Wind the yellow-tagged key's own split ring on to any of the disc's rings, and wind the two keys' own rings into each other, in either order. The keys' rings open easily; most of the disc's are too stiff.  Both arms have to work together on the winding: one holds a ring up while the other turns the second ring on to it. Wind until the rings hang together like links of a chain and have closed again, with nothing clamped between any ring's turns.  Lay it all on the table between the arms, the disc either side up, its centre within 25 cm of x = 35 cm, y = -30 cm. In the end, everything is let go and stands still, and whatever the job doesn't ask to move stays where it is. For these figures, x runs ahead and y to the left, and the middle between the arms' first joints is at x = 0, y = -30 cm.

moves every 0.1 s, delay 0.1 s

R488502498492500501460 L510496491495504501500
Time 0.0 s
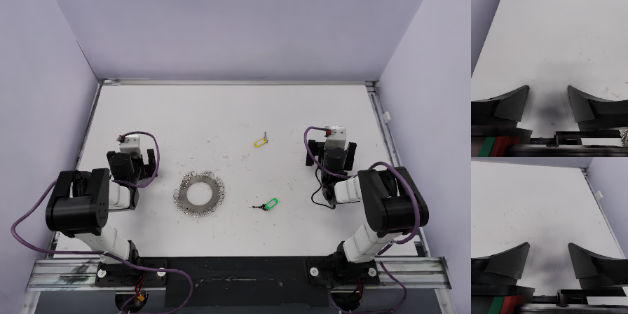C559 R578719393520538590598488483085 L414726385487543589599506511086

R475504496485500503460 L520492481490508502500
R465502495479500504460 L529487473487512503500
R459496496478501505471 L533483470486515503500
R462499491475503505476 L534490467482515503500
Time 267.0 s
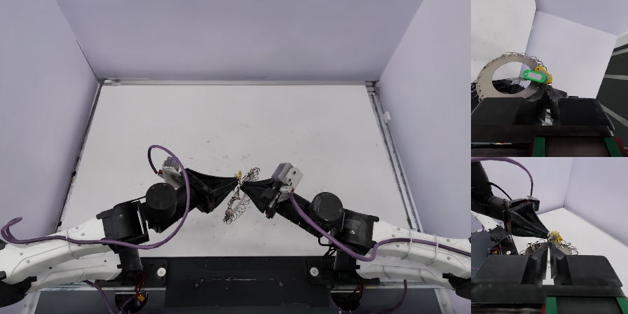C559 R503657330416499554554498584002 L498655332569520570499404529003

R502499504499503500499 L499502501
R502500504499503500499 L499502501
R502498504499503499499 L499502501
R502497503499503498499 L499502501
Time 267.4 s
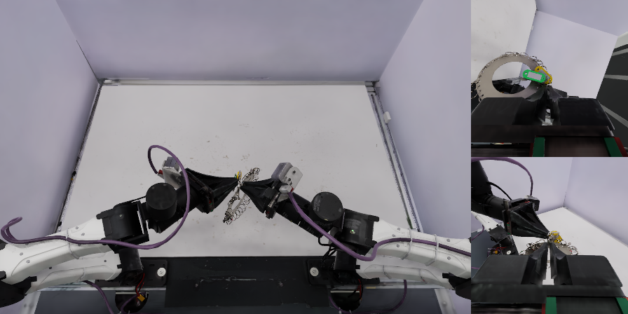C559 R503657330416500554554498584002 L498655332568520570499404529003

R501497503498503497499 L499502501
R501496502498503497499 L499502501
R501495503499503498499 L499502501
R502494503499503500499 L499502500
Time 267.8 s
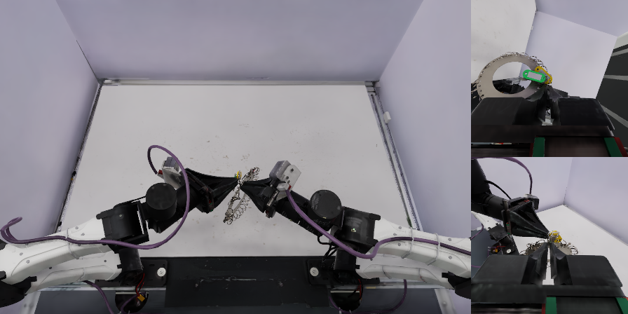C559 R503657330416504555555498584002 L498655332568520570498404529003

R502495503500503501499 L500502500
R501495504500503501499 L500502500
R501495505500503501499 L500502500
R501495505500503501499 L500502500
R502495504500503501499 L500502500
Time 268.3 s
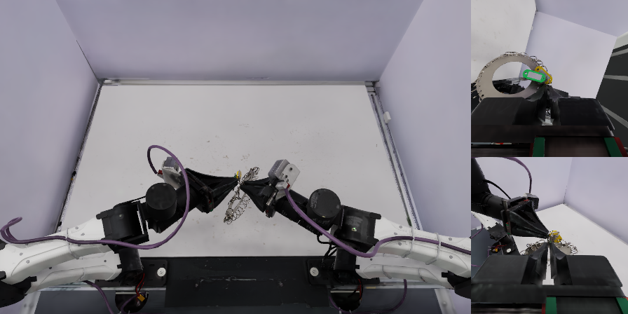C559 R503657330416505555555498584002 L498655332568520570498404529003

R504495504500503502499 L500503500
R505495503500503501499 L500502500
R506495503 L500502499
R505495504 L500502499
R504496505501503501499 L500503500
R504496505501503501499 L500502500
R504496505501503501499 L500502500
R504496505501503501499 L500502500
R504496505501502501499 L500502500
R504496505 L500502500
R504496505 L500502500
R504496504501503501499 L500502499
R504496504501503501499 L500503499
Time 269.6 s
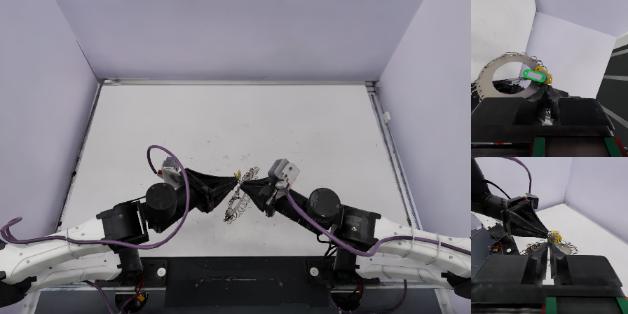C559 R503656330416505555555498584002 L498655332568520571498404529003

R504496504500501502499 L500502500503504500498
R503497503499499502499 L500502500506508500498
R503498503499497502499 L500502499509511499498
R502499501498495501499 L501502497511514499498
R502499500499492500499 L501502496513515499498
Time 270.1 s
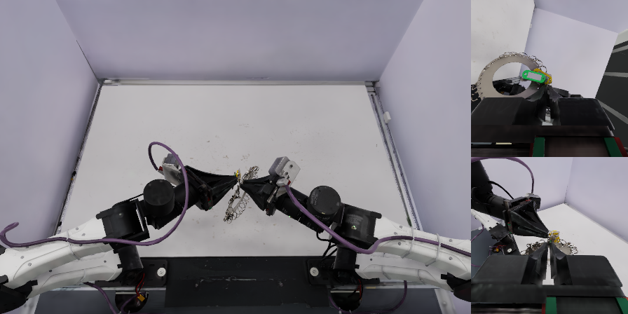C559 R502657331415505552552500585002 L498655333572517567499403525003

R503499499499490500499 L502502495513516500498
R503499498500489499499 L502501494514516500498
R503498497500488499499 L502500493514517500498
R503497497501492499499 L503500493512514499498
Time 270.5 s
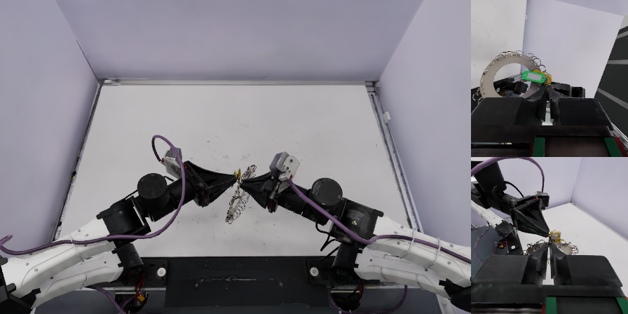C559 R503657332411506546546502589002 L497656334578512561501402518003

R500497494501493499499 L505499491509512499498
R490499478500486499499 L502496498507504497498
R488503474500484498499 L499492506506499496498
R488505474499484498499 L498492510506496496498
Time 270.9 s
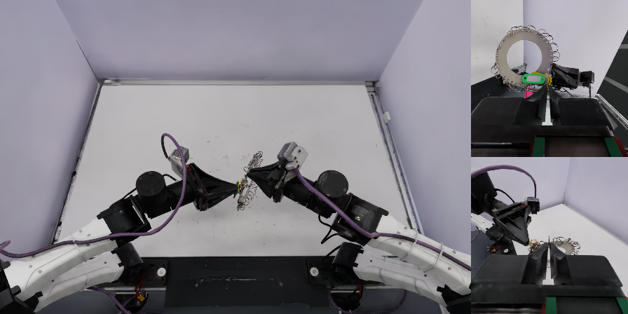C559 R507655338415505553553501585002 L499658329587512548505401515003

R488505474499484498499 L497492513506494496498
R488505475499485498499 L497492512505494496498
R490504478499487498499 L497492511504494496498
R492503483499490499499 L498492509503495497498
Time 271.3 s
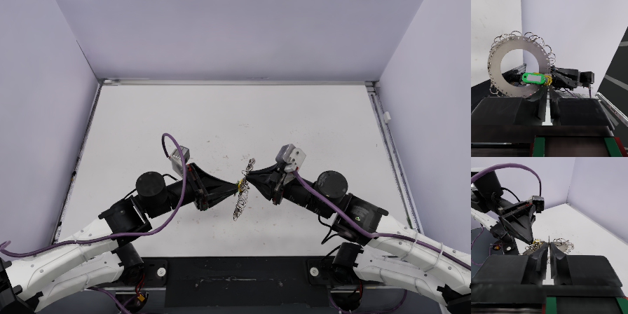C559 R505656335412506548548501588002 L499658329587510548504401512003

R495502489500493499499 L498493506502497498498
R497500492500495500499 L499496504
R498500494500497500499 L499498502
R498500494499497501499 L499498502
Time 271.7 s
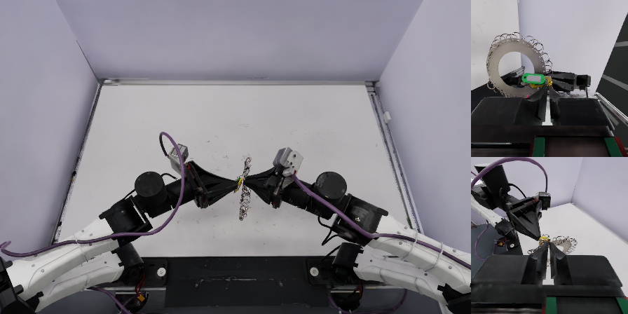C559 R504656333410507544544500590002 L498657331586507550502401510003

R498500495499497501499 L499498502
R498500495499497501499 L499498502
R498500495 L499498502
R498500495 L499498502
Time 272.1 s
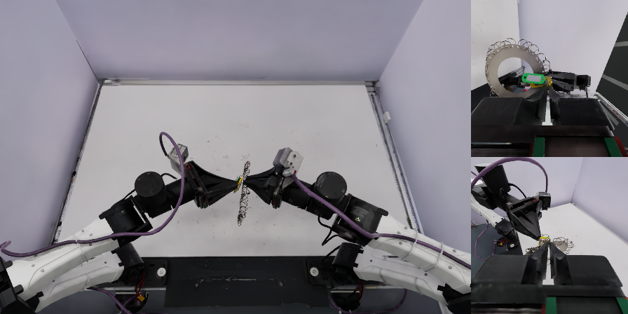C559 R504656333410507544544500590002 L499656331586507550502401510003

R498500495 L499498502
R498500496 L499498502
R498500496 L499499502
R498500496 L499498502
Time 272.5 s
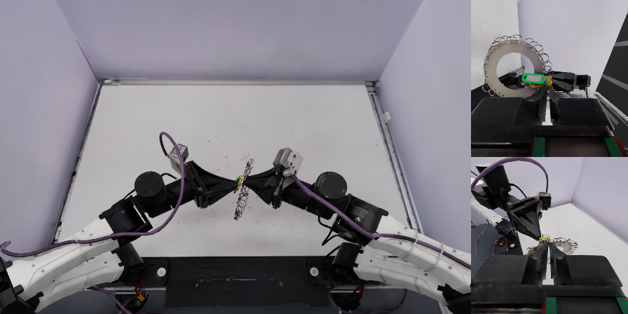C559 R504656333410507544544500590002 L499656330586507550502401510003

R498500496 L499499502
R498500496 L499499502
R498500497 L499499502
R498500497 L499499502
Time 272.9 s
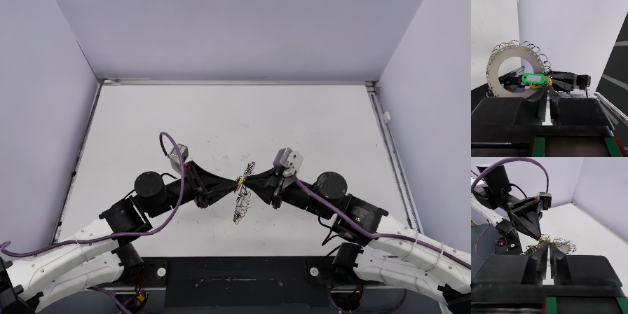C559 R504656333410507543543500590002 L498656330587507550502401510003

R498501497 L500499502
R498500497 L499499502
R498500497 L499499502
R498501497 L499499502
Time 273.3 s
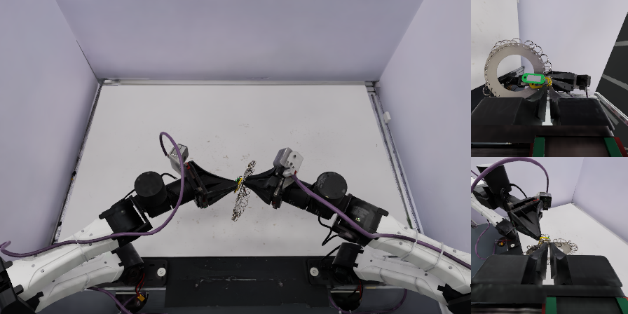C559 R504656333410507543543500590002 L498656330587507550502401510003

R498501497 L499499502
R498501497 L499499502
R498501497 L499499502
R498500497 L500499502
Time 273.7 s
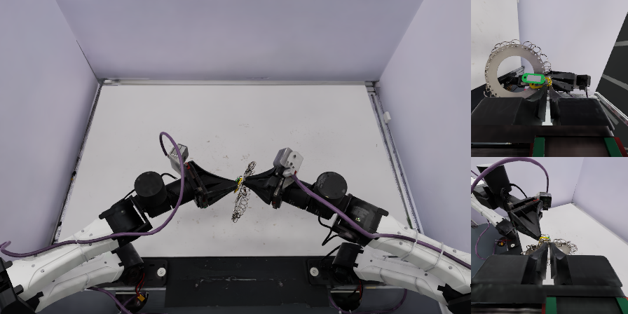C559 R504656333410507543543500590002 L498656330587507550502401510003

R498500497 L499499502
R498501497 L499499502
R498501497 L500499502
R498500497 L499499502
R499501498 L499499502
R500501499 L499499502
R501501499 L500499502
R501501500 L500499503
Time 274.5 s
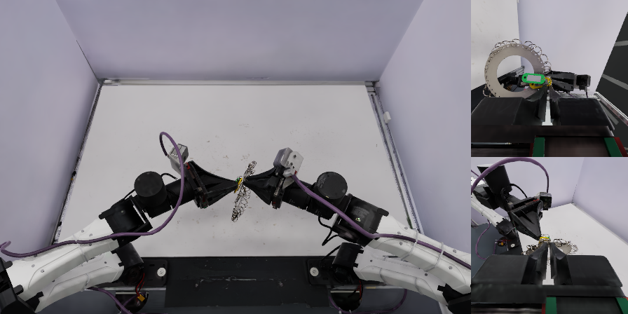C559 R504656332410507543543500590002 L498656330587507549502401510003

R504502499 L499499503
R506503498 L499499503
R508503497 L499499503
R510505497 L499500505500497500498
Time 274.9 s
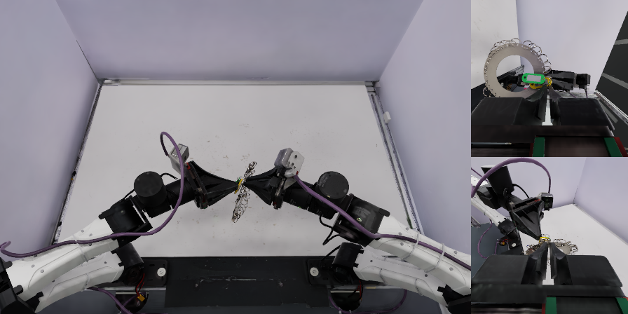C559 R505656332409506541541500591002 L499656330587506548501400510003

R508508496498505500499 L498502506496492501498
R506510496496509500499 L498502506493488501498
R503512496495514500499 L498503506489484502498
R502514497493516499499 L497504508487481502498
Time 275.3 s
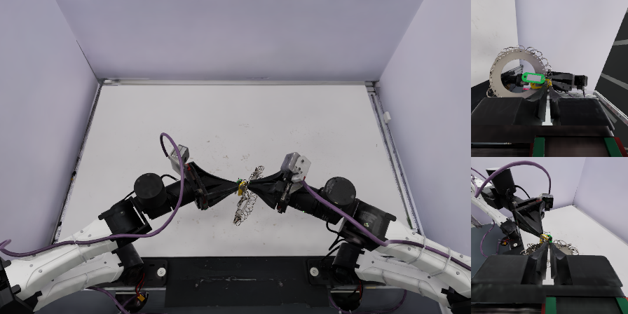C559 R507654328410503544544501590002 L499655328586506550501401512003

R502516502494514498499 L495504512489482502498
R499519505493514498499 L494506516489480502498
R496517505494514499499 L493506517488478503498
R494517504494516499499 L493506517486476504498
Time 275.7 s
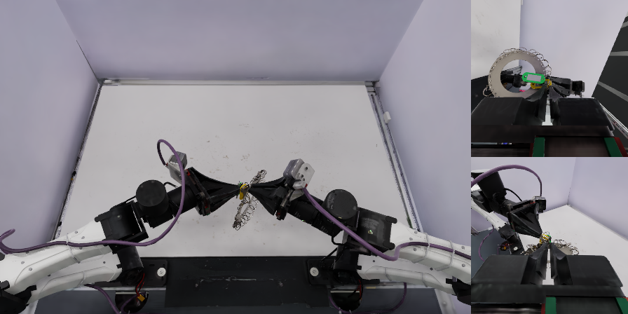C559 R507654327414503552552504585002 L500654326582511556501402519003

R492516503494516500499 L493505517486474504498
R492514502495512500499 L493503517489479502498
R493512501496507500499 L493502516493483500498
R493509500497503501499 L493499514496488498498
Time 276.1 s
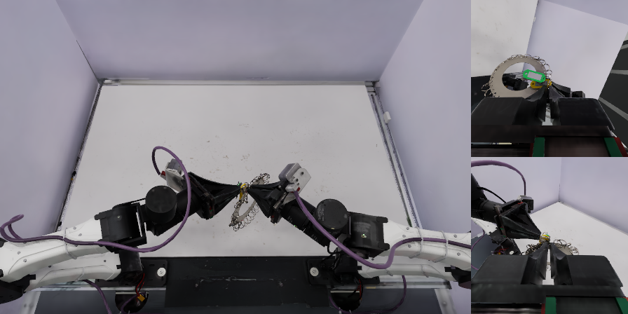C559 R507656328423505564564506577002 L500656327572524565504405530003

R494507498 L494497512498490497498
R494506497 L495495511499491497498
R494507497 L495495511500491498498
R494508496 L495495510500492498498
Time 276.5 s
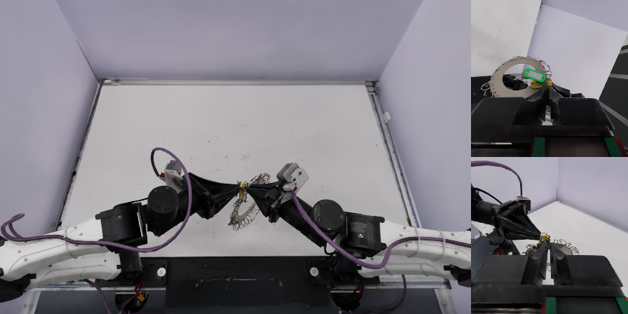C559 R507656328424505565565506576002 L499656328571524566503405531003

R493508496 L495495510500492498498
R494508496 L495496510500492498498
R493509496 L495496510500492498498
R494507499 L495496510500492498498
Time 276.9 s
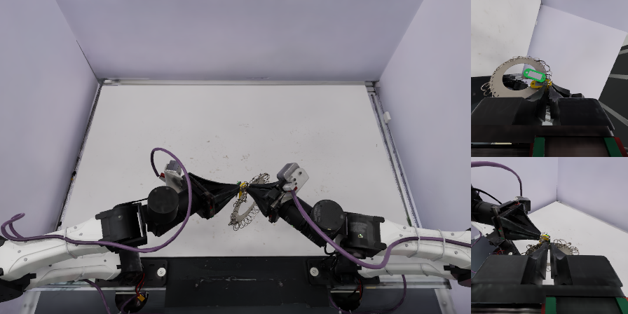C559 R507656328424505565565506576002 L499656328571524567503405531003

R495505502 L495496510500492498498
R496504504 L495496510500492498498
R496502506 L495496510500492498498
R496501508 L496496509500493498498
R497500508 L496495508500494498498
R498499508 L496495507499494498498
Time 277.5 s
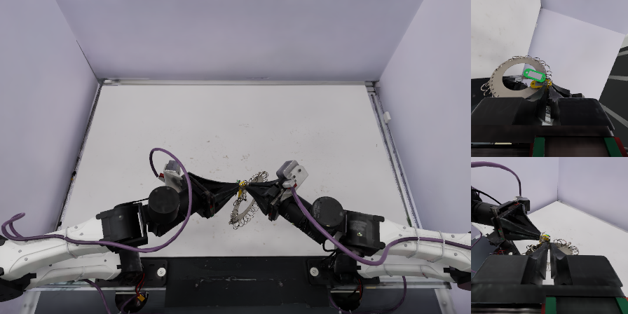C559 R506657329423506564564507576002 L499657329569524568502405531003

R499498507 L497494505500496497498
R500498507 L497494504500496498498
R501499508 L498496503500497498498
R502499508 L498497503
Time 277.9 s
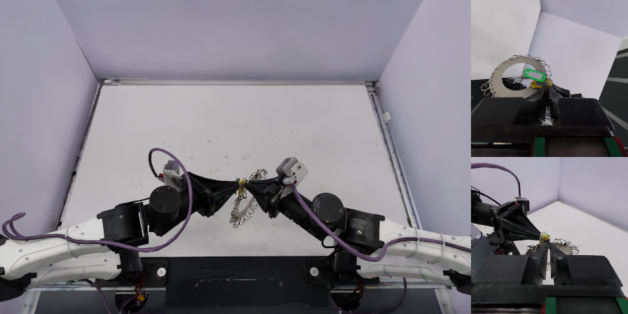C559 R506656330422506563563508577002 L499656330567524570501405532003

R503499509 L498496502
R503499508 L499496501
R503499507 L500497501
R503499507499503499499 L500498500
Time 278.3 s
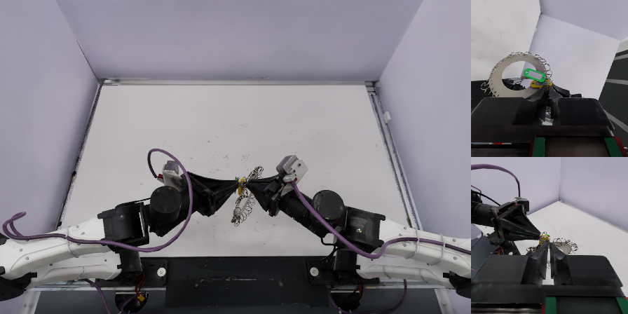C559 R506656331422506562562508578002 L499657331566524571500405532003

R503499506499503499499 L500498500
R503499506499503499499 L500498500
R503500506499503499499
R503501506499503499499
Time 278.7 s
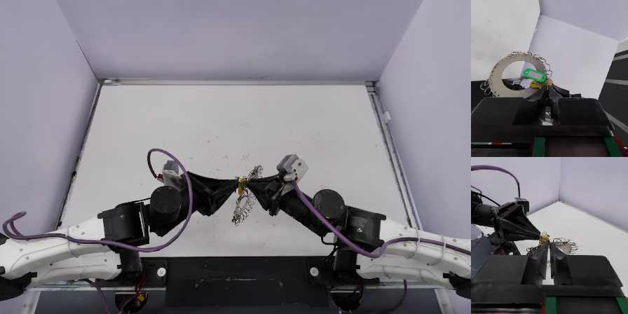C559 R506656331422506562562508578002 L499656331566524572500405532003

R503502505500503499499
R503503505500503498499
R503503505500503498499
R502503505500503498499
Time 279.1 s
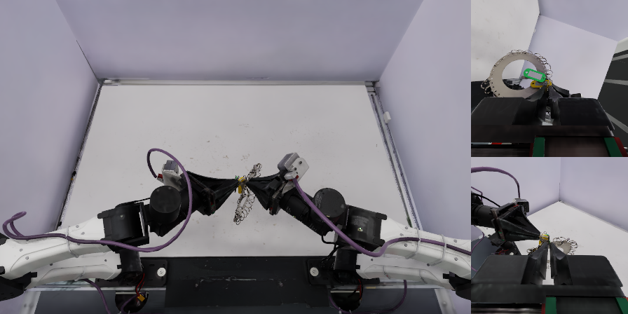C559 R506655332422506562562509578002 L498656331565523572499405532003

R503503504500503499499
R503503504 L501501498
R503503504 L501501498
R503503503 L501501498
R503503503 L501501498
R502503503 L501501498
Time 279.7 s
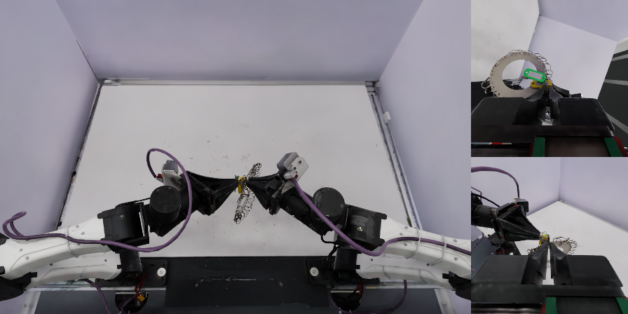C559 R506655332422506562562509578002 L498656331565523572499405532003

R502503502 L501501498
R502503502 L501501498
R501503502 L502501498
R501502501 L503501496
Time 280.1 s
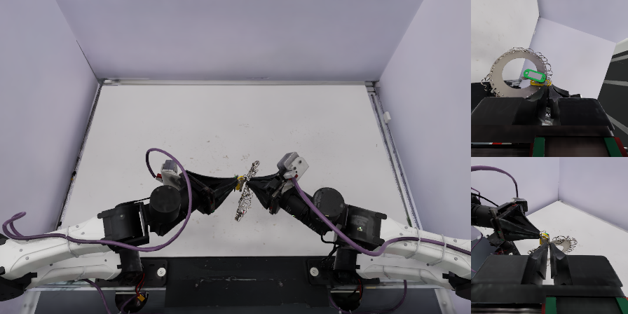C559 R507656332422507563563508577002 L498656332563523574498405531003

L504501494499504500498
L504501494499504500498
L504501494499504500498
L504501494500504501498
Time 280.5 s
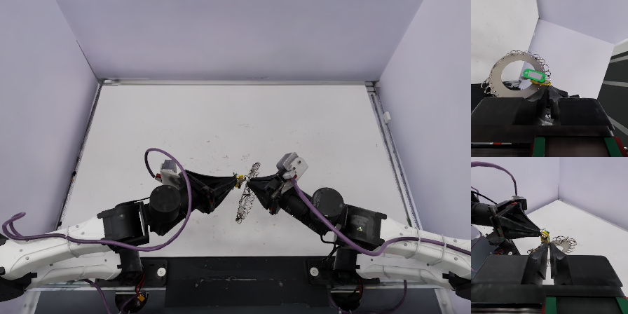C559 R507656332422508563563508577002 L498656332563523574498405532003

L503501496500503501498
L501501498
hold
R500498500
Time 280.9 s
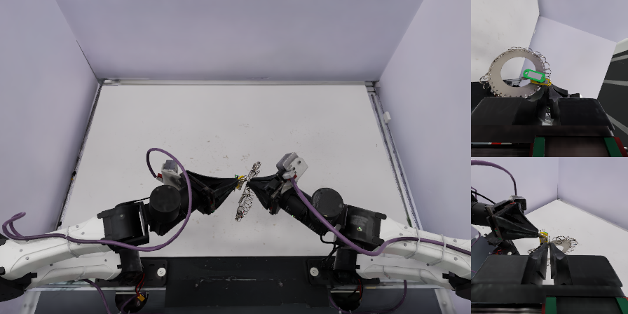C559 R507657332423508563564508577002 L498656332565523572498405532003

R499497500
R499497500
R499497500
hold
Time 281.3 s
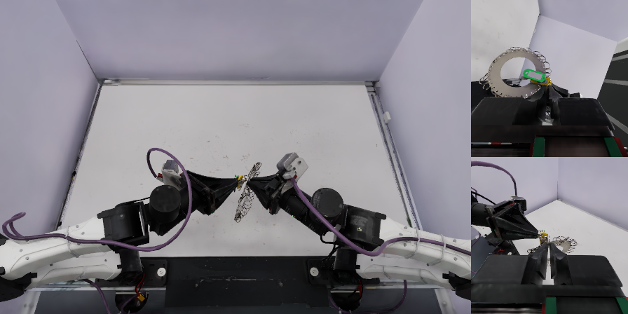C559 R507657333423507563564508577002 L498656331565524572499405532003

hold
hold
hold
hold
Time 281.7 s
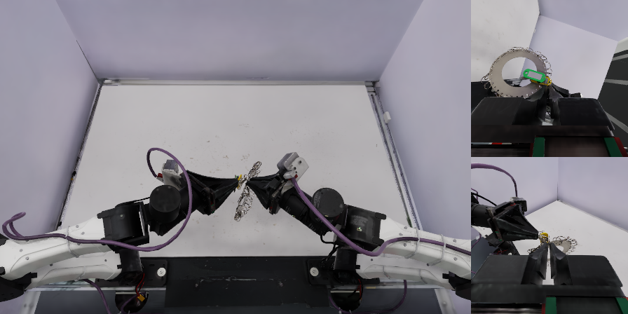C559 R507656333423507563564509577002 L498656331565524572499405532003

hold
hold
hold
hold
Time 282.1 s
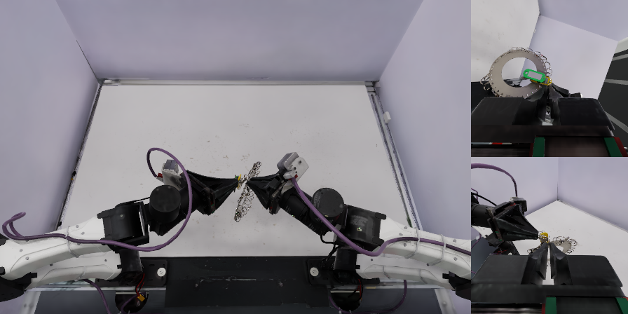C559 R507656333423507563564509577002 L498656331565524572499405532003

hold
hold
hold
hold
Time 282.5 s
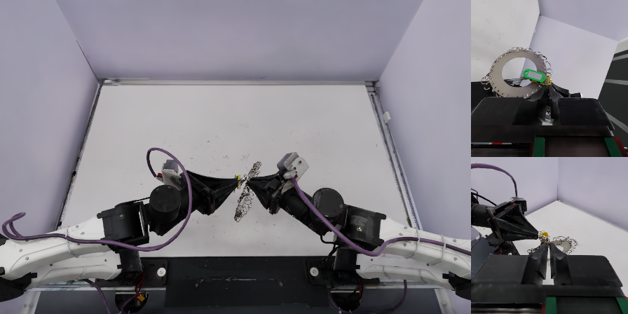C559 R507656333423507563564509577002 L498656331565524572499405532003

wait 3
R503500498
R507499496
R510500493
R513502490
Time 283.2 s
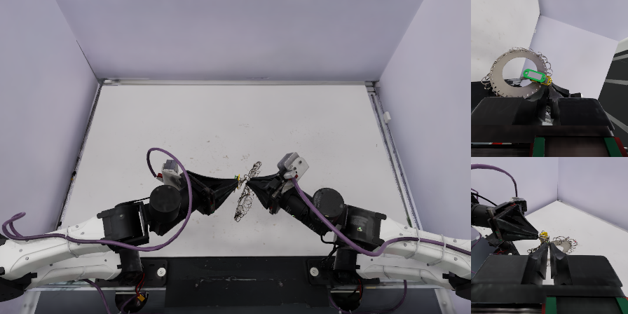C559 R507655332423506563563509577002 L498656331565524572500405532003

R509506487
R504512488500501497499
R500517489499502495499
R501517495499503495499
